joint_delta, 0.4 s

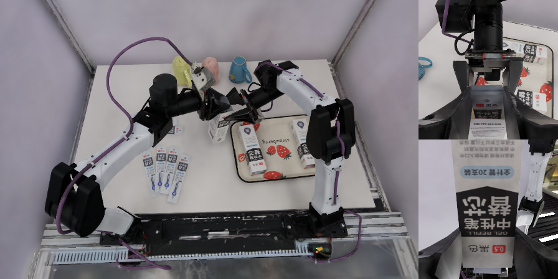R joints 17 122 103 -73 -67 87, 333 -16 229, -31 87 -37, -94 -34 -1, 54. L joints -31 84 62 14 38 5, 330 -10 290, 34 -93 -12, -94 -35 2, 34. Camera -115 39 907, 46 0 -89, -3 -100 -1

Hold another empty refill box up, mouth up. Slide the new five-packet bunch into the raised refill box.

R500500500498500500489 L505492485522515498489
